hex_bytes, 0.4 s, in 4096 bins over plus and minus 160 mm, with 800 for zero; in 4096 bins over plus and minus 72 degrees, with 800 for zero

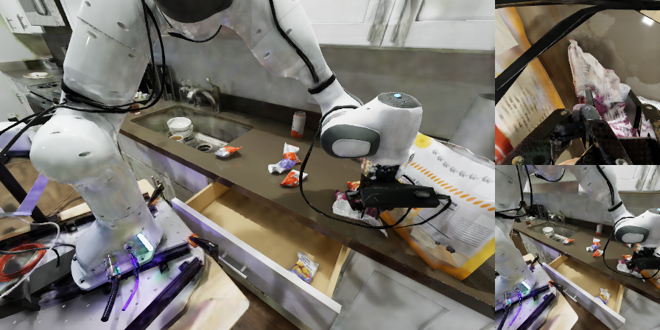R 350 445 393, 20 98 5, -97 18 17, 35. Camera 481, 0 57 82, 100 0 0

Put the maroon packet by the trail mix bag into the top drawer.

87B9514DD7FF802814FFE
